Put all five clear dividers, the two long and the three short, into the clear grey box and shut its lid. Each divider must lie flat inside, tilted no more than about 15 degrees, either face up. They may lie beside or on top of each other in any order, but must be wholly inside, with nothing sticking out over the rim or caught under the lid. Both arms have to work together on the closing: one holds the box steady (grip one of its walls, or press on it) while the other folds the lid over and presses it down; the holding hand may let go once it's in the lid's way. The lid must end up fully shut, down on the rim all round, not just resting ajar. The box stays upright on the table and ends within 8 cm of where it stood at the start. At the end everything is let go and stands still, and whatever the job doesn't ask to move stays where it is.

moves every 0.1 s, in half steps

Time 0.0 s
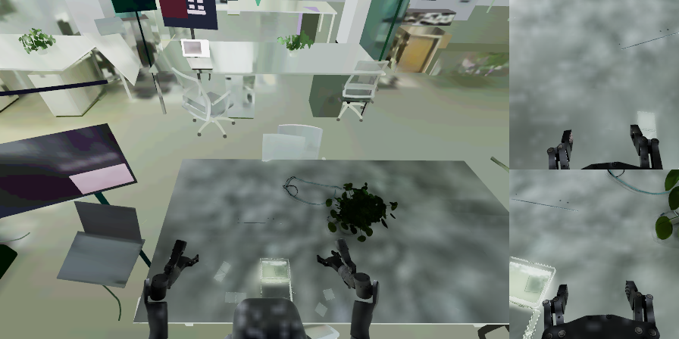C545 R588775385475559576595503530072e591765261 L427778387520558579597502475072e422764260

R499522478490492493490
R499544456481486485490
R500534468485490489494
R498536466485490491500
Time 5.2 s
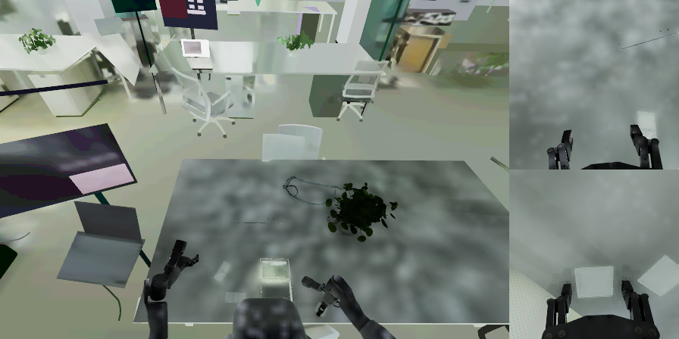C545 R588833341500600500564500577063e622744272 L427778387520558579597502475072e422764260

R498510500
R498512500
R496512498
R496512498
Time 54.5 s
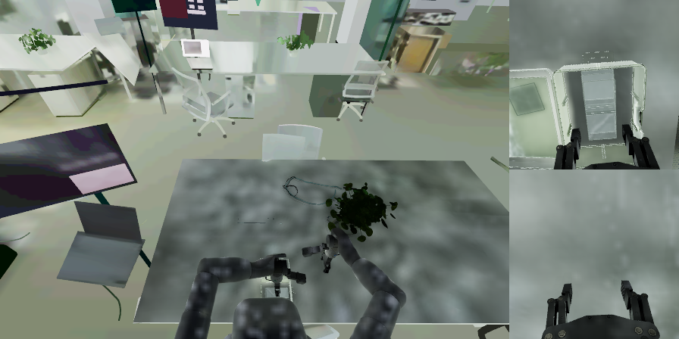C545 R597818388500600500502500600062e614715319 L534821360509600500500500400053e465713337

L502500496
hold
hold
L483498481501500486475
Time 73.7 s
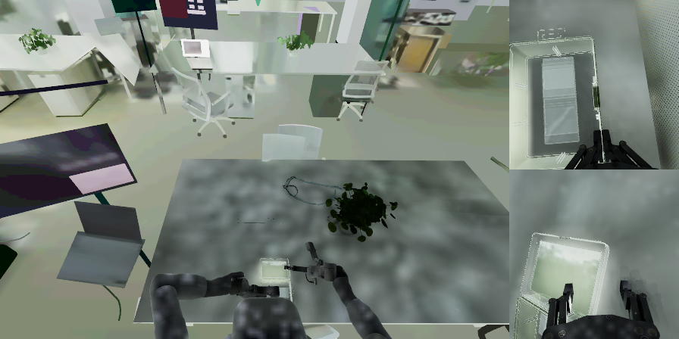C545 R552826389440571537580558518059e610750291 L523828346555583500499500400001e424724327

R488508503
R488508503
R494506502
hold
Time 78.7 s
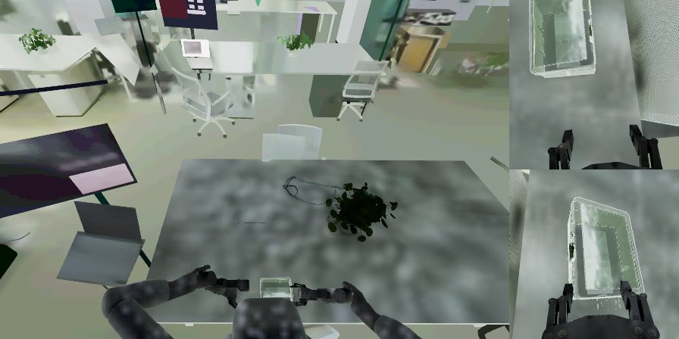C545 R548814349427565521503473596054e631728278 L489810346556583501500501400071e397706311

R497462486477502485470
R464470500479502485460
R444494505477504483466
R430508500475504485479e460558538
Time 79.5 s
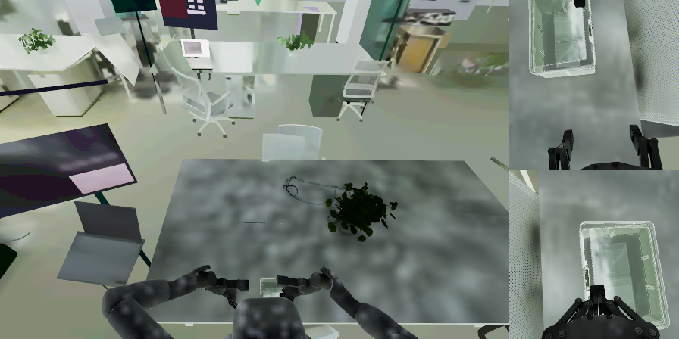C545 R534815348441581503505499600000e624737288 L489810346556583501500501400071e397706311

R496530498
R496524498498502498500
R500522496
R500518496
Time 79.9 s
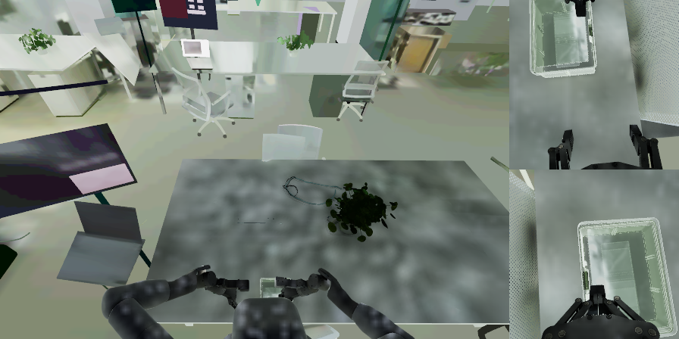C545 R533819349442581503505500600000e622739289 L489810346556583501500501400071e397706311

R498516498
R496514498
R498514498
R500512498
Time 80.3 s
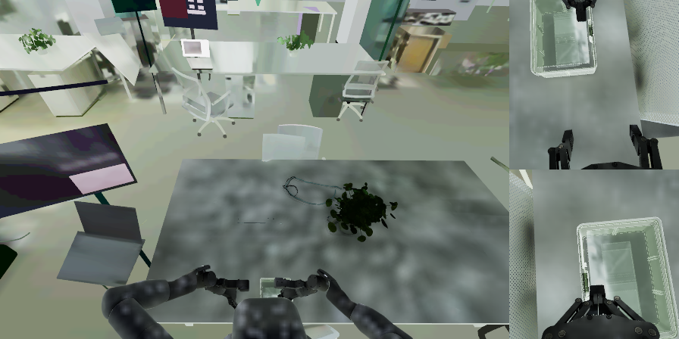C545 R532821349441581503505500600000e621740289 L489810346556583501500501400071e397706311

R502510498
R504510496
R504510496
R504510496
R506510496
R506510496
R506510496
R506510496
R514478495498500498540
R524448495498500498540
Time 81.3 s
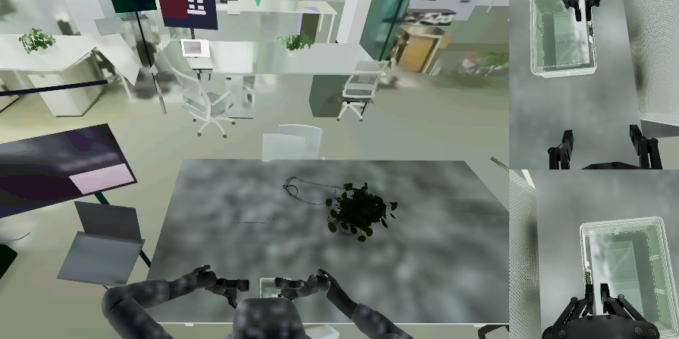C545 R533819348442581502505501600020e622738288 L489810346556583501500501400071e397706311

R548430503500500498540
R570428506500500500540
R584432505502502500529
R584434505502502498515
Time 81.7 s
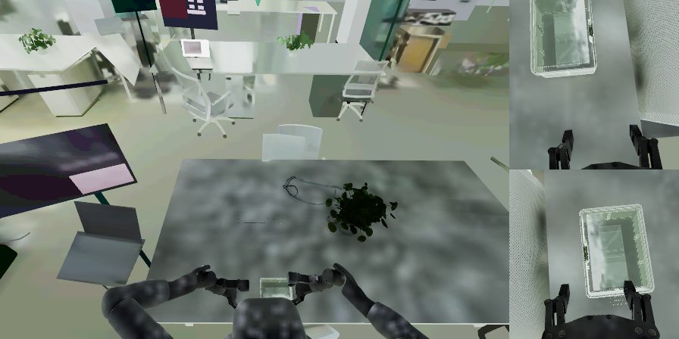C545 R547804348442581502505501600070e630728284 L489810346556583501500501400071e397706311

R550464501
R516488503
hold
hold
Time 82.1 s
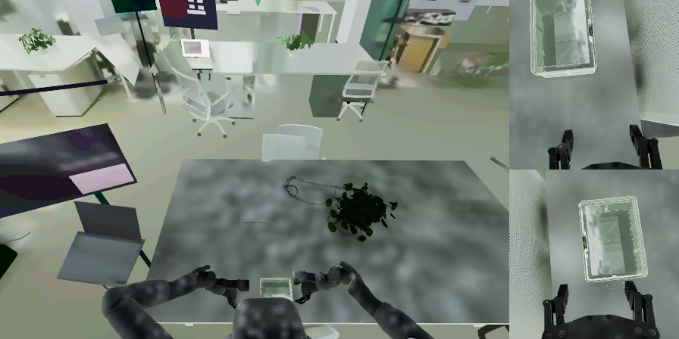C545 R551801348442582503505501600071e632724283 L489810346556583501500501400071e397706311

hold
hold
hold
hold
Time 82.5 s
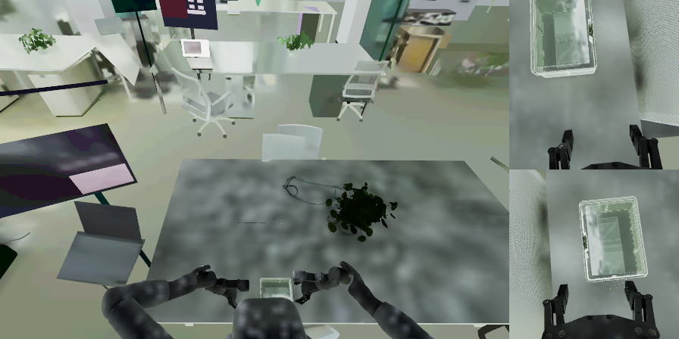C545 R551801348442582502505501600071e632724282 L489810346556583501500501400071e397706311

hold
hold
hold
hold
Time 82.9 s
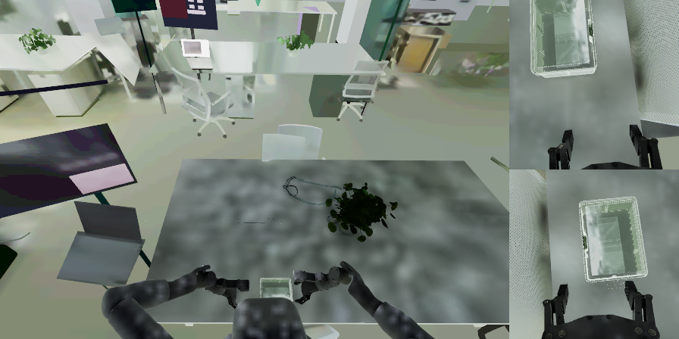C545 R551801348442582502505501600071e632724282 L489810346556583501500501400071e397706311

hold
hold
hold
hold
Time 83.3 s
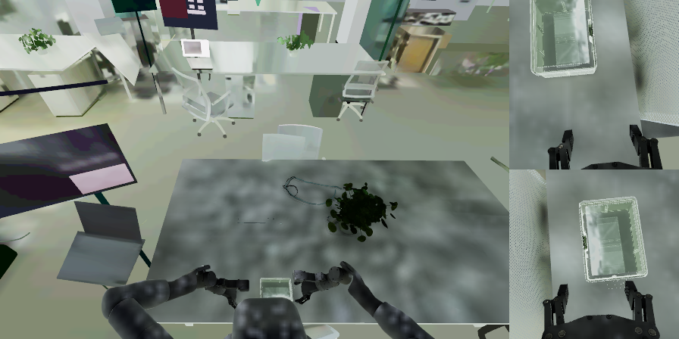C545 R551801348442582502505501600071e632724282 L489810346556583501500501400071e397706311

done
